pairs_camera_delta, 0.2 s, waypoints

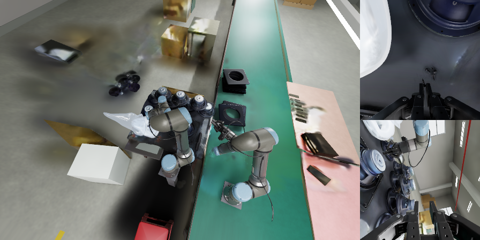R 298 13 1253, -68 -62 40, 18 -66 -72, 23. L -158 -16 1505, 0 54 84, 18 -82 54, 8. Camera 1304, 1 -55 -84

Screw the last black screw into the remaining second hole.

R: position x=+0 y=+0 z=+0 rotation rx=-0.1 ry=-0.1 rz=+0.0 grip=+1 | L: position x=+4 y=-6 z=-8 rotation rx=+0.2 ry=+0.0 rz=+0.0 grip=-8
